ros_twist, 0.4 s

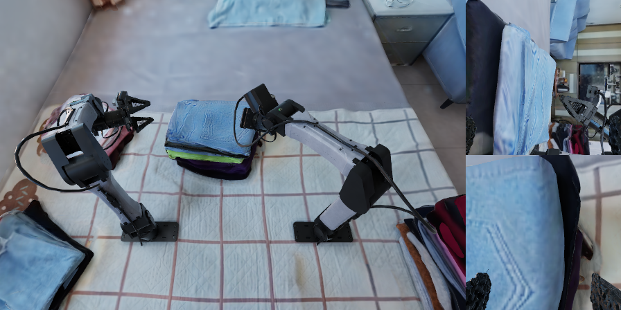R 352 -70 193, 56 18 -81, -9 -96 -27, 73. L 390 318 210, 43 -88 -21, 0 -23 97, 94. Camera -137 -11 848, 48 2 -88, 1 -100 -2

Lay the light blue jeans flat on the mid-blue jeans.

right_twist: {linear: {x: -0.007, y: -0.001, z: -0.020}, angular: {x: -0.01, y: 0.00, z: -0.03}}
right_gripper: {position: 0.072}
left_twist: {linear: {x: 0.000, y: 0.000, z: 0.000}, angular: {x: 0.00, y: 0.00, z: 0.00}}
left_gripper: {position: 0.094}
